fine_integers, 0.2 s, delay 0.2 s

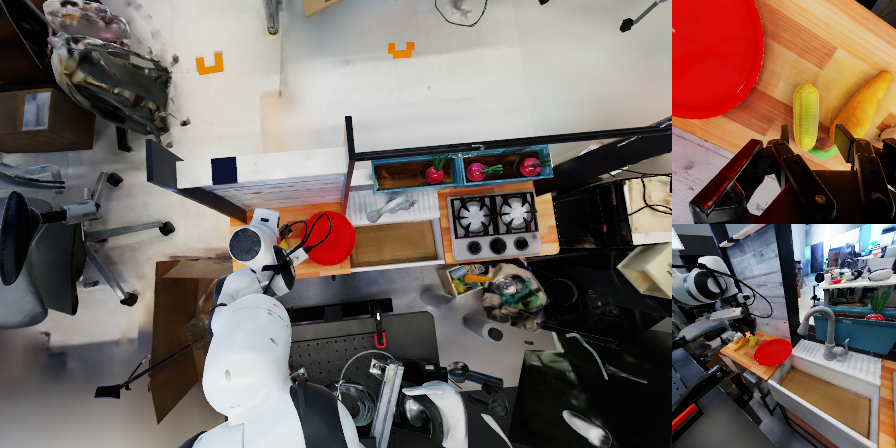R 576 175 172, 7 1 -100, -52 85 -3, 51. Camera 527 -12 1143, 9 -1 -100, -7 -100 0
57638,17459,17219,-8294,29556,-97,5052

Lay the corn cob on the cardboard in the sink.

57247,16585,17987,-9729,28696,215,5034
